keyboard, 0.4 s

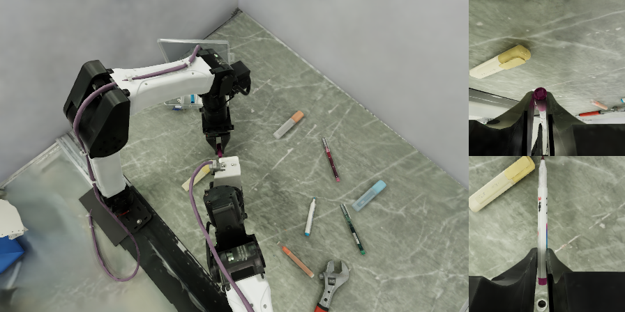R -24 648 100, -11 71 69, 99 2 14, 9. L -44 672 241, 1 96 -29, 99 3 11, 12. Camera 748, 0 95 31, 100 0 0

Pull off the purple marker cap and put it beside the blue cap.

R> s4 x9 L> a2 w7 x12
